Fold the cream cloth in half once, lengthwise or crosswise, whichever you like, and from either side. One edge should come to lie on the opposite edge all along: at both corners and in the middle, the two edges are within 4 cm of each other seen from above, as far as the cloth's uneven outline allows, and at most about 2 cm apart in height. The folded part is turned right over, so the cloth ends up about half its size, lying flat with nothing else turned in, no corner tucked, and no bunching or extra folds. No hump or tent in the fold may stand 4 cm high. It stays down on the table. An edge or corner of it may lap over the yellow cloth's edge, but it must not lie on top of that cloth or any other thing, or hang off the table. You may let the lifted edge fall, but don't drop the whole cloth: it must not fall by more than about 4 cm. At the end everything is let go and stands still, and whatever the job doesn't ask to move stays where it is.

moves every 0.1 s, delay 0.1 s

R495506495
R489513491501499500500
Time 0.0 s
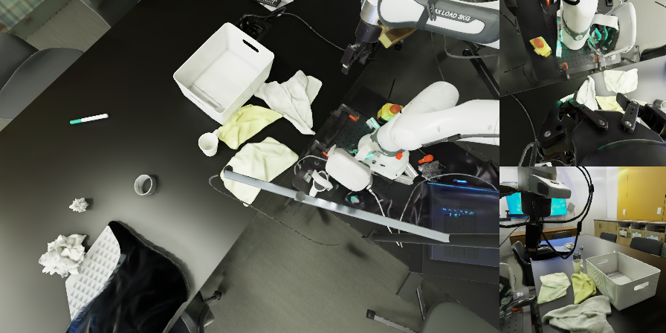C576 R589698389496595468422478442089e665612318

R478525482502499499495
R468534476503498499495
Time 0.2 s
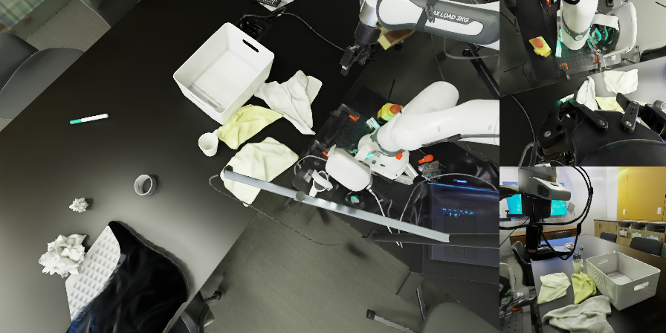C576 R588700388497595468422478441089e664612318

R458545467503498499492
R451553461504498498500
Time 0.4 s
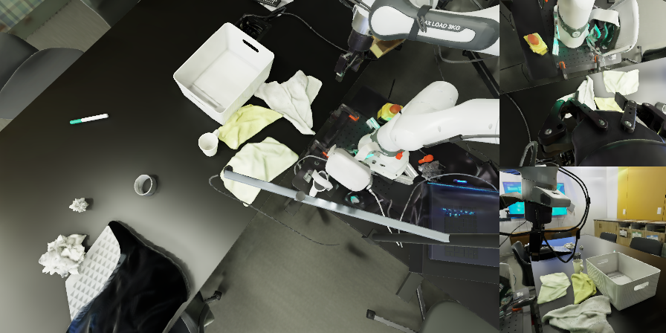C576 R583705384498595470423479439084e664612319

R448558457504498498492
R446560456504498498500
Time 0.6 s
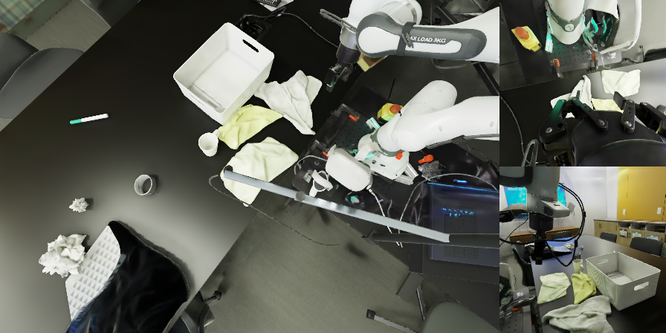C576 R578710380499596471424480438080e663611321

R446560456504499498492
R445559457504499497500
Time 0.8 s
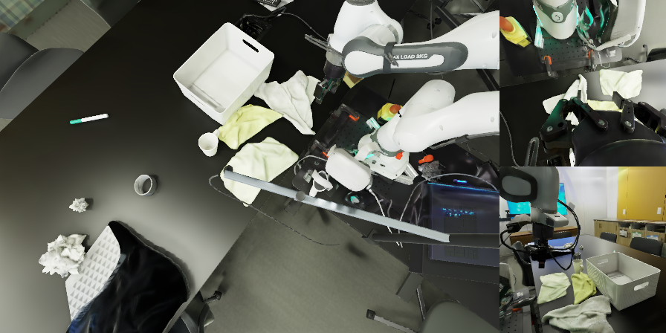C576 R568721372500597474426483436076e658608325

R444558456504498497492
R442558456503498497500
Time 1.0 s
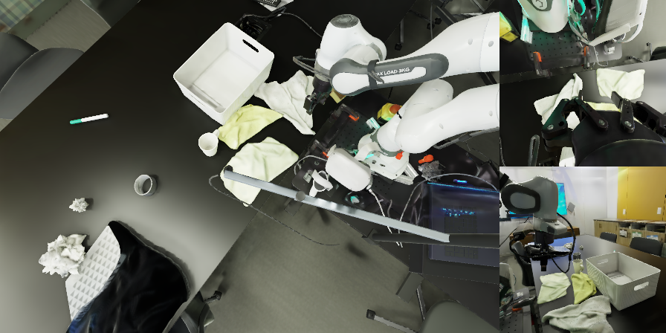C576 R560729365501597477426485434071e651606330

R440557454503498497493
R436556454502498497500
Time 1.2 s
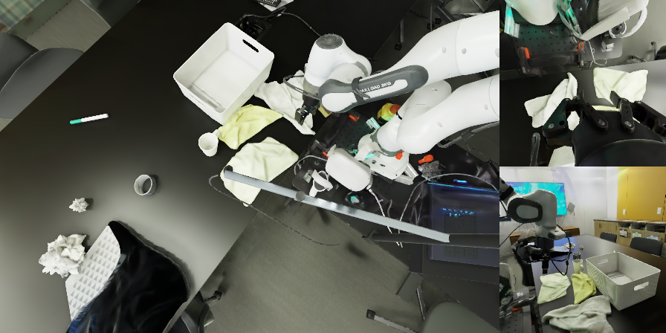C576 R553738358503598480428488432067e641604334

R433555453502498497492
R430555451502499497495
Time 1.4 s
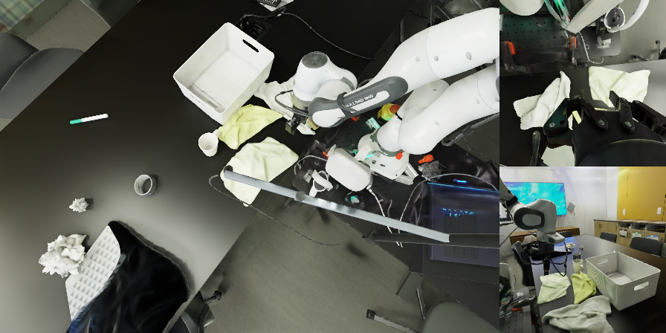C576 R545745352504598482429490430063e630604338

R429554451502498497492
R428553451503498497500
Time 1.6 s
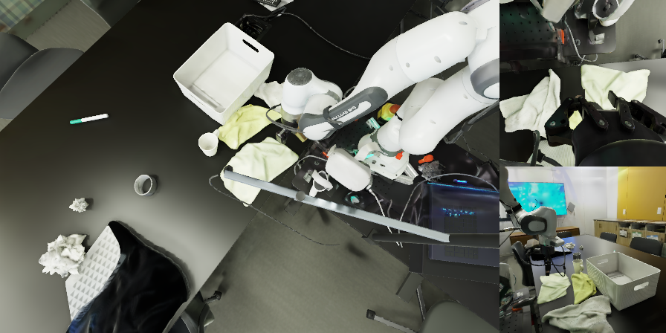C576 R537752345505599484430492429058e617606342

R427551450503498497492
R426550449503498497495
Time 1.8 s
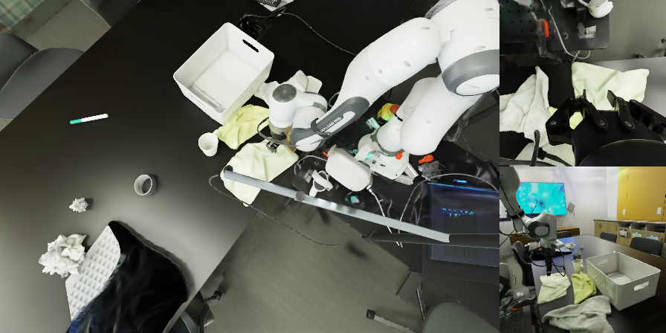C576 R530757339507599485431494428054e608608344

R425547449503498497492
R424546450504498498500
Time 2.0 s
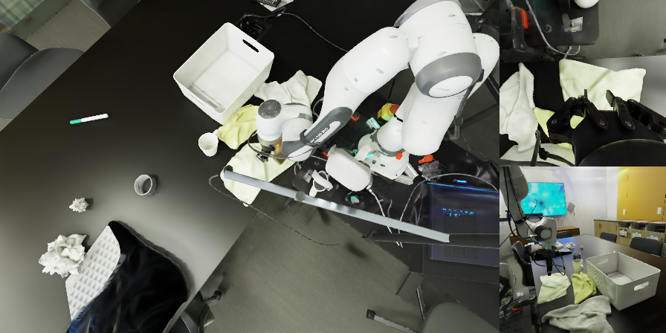C576 R519765329508599487433496426049e593615346

R424543451503499498500
R425540451503500498500
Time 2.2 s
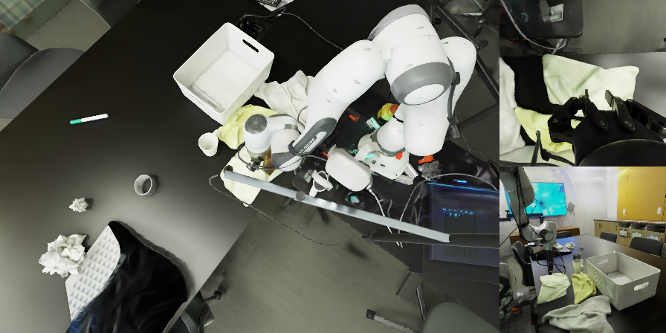C576 R511769323508599488434497425045e586620345

R429534455502501498500
R433529459502501498500
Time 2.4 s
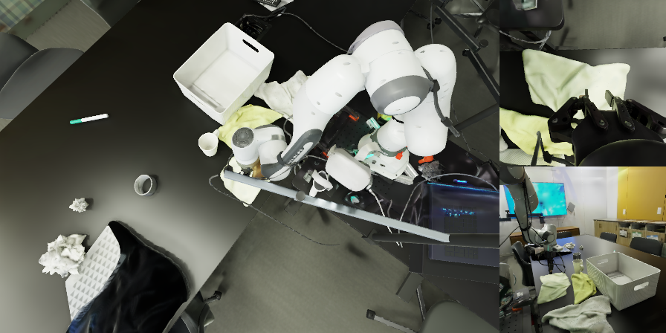C576 R499776312509599489434497425045e576630341

R441523467502501498500
R448519472503501498500
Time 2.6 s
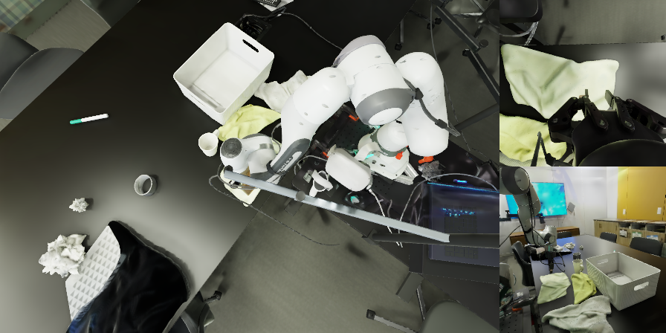C576 R493779307509599489434497425045e571635339

R458514480503501499500
R466511485503501499500
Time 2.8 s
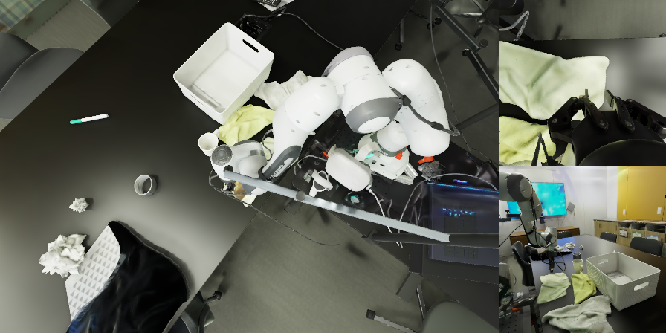C576 R484782301510599489434498425045e566642336

R475508491
R482505496
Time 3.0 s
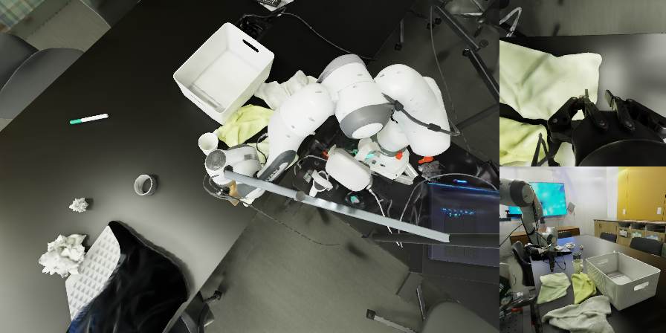C576 R480783298510599489434498425045e564646334

R487503500
R492502502
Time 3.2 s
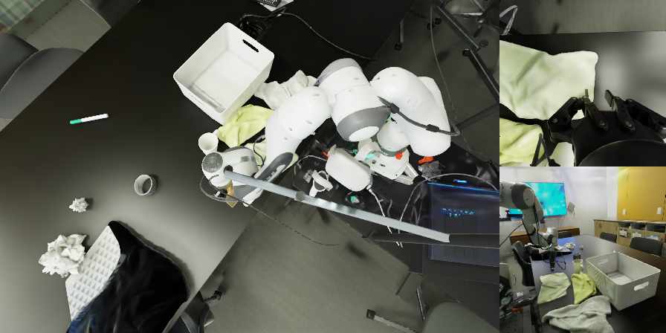C576 R478784296510599489434498425045e563648334

R494501504
R496501504
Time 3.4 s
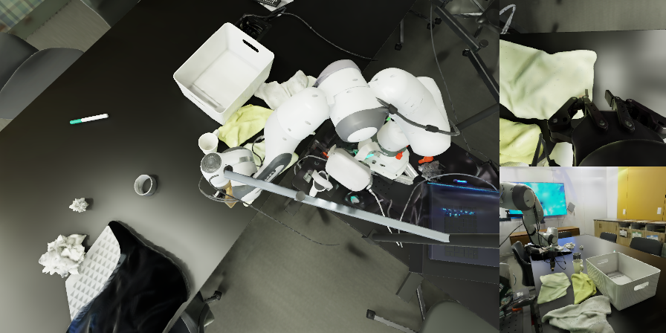C576 R477784296510599489434498425045e562649334

R497500504
R497500504
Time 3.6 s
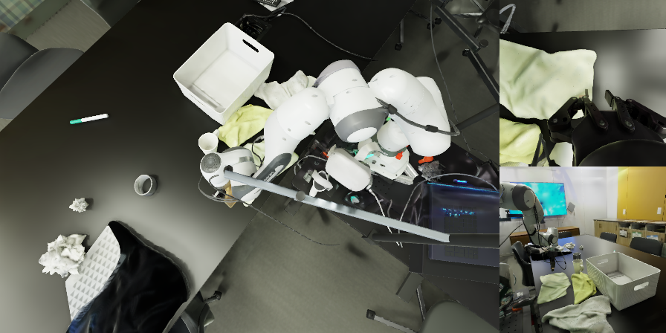C576 R477784296510599489434498425045e562649333

R497500503
R498500501
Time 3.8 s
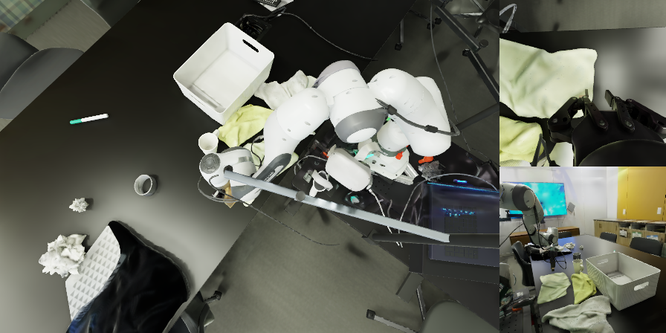C576 R477784297510599490434499425045e562650333

hold
hold
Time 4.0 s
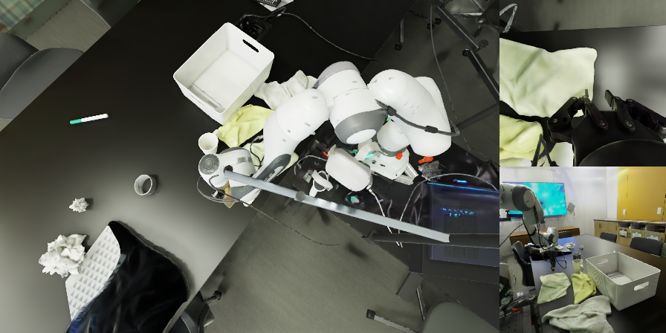C576 R476784297510599491434500425045e562650333

hold
hold
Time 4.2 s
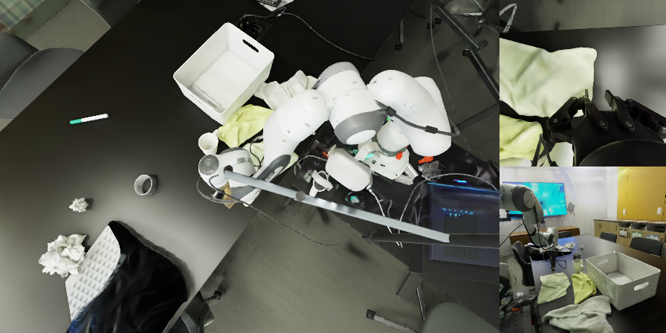C576 R476784297510599491434500425045e562650333

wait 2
R501505500
R501511499
R501518498499501500500
R500523498
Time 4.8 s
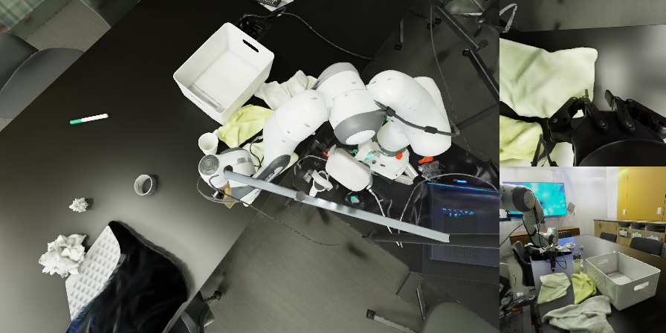C576 R477786297511599491434501425045e561651332

R498522497
R497520497499502502500
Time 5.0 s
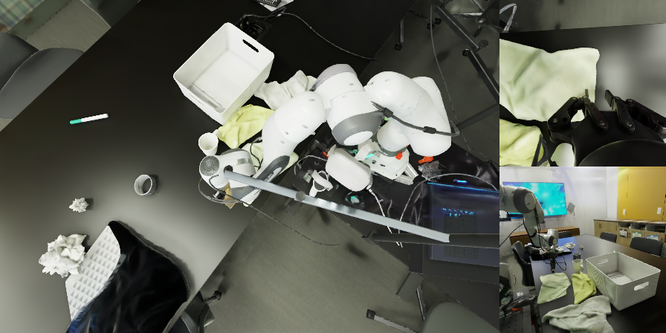C576 R478789297512599491433502425045e561653332

R496514497
R495509497
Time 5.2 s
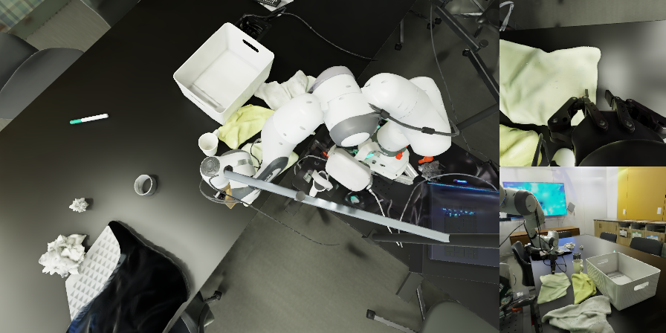C576 R478792297512599491433502426045e560654332

R495504497500501502460
R495502497500501502460
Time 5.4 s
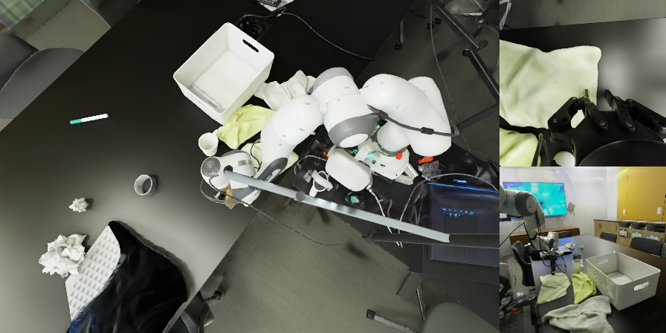C576 R478793297512599491433502426044e560655332

R495502497500500502460
R497503498499500502468
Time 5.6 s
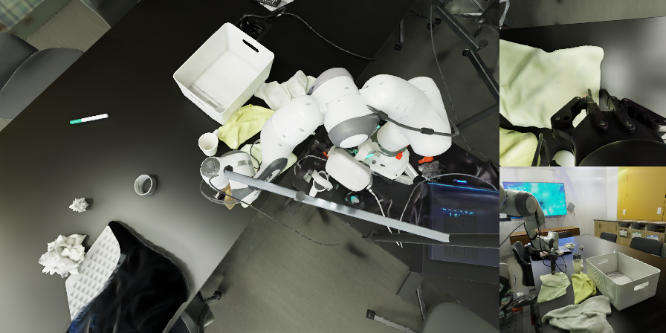C576 R477793297512599491432501426027e560655332

R499504499499500501478
R500504500499500501488
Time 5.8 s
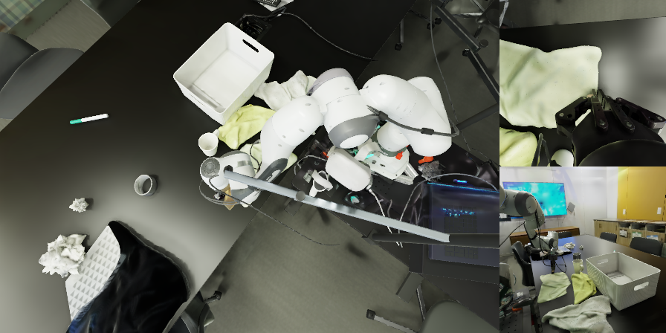C576 R477792296511599491432501426011e560656332

R500503500500500501491
R500503500500500501491
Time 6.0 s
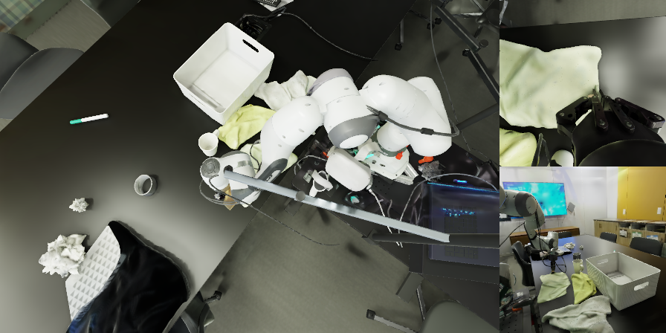C576 R477793296511599491432501426009e559656332

R500502500500500501491
R500502500
R501502500
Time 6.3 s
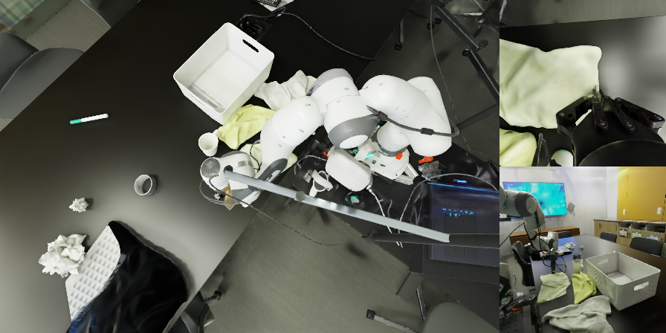C576 R476793296511599491432501426009e559656332

R501502500
R502502500
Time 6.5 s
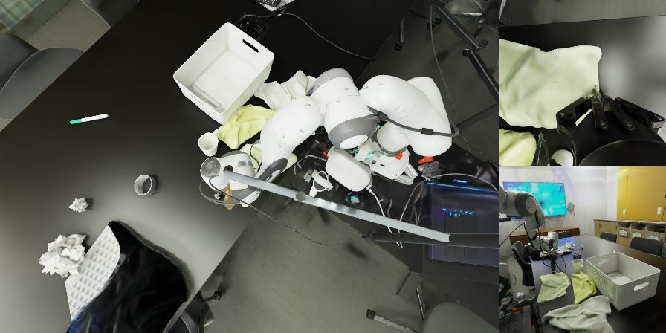C576 R476793296510599491432500426009e559656332

R502502500
R502502500
R502502500
R502502500
R502502500
R502502500
R502502500
R502502500
R502502500
R502502500
R502502500
R502502500
R502502500
R503493501498500502491
R503485501496500504491
R506470503494500507491
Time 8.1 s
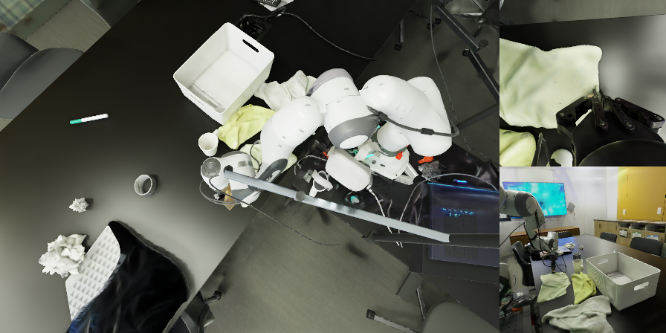C576 R475793296509599491432499426009e560655332

R511456506491500510491
R521438511488499512491
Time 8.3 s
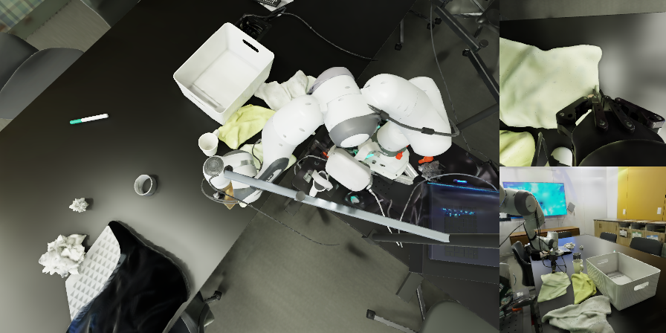C576 R474792297504599489432494427009e560653333

R530424516486499514491
R541418523486499515491
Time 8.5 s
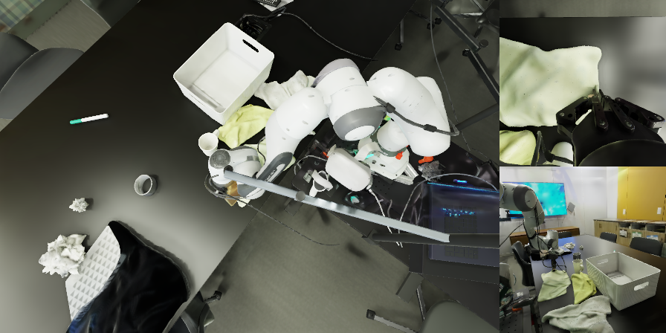C576 R473786297496598483432485428009e563648337

R550419529487499515491
R559426535490499513491
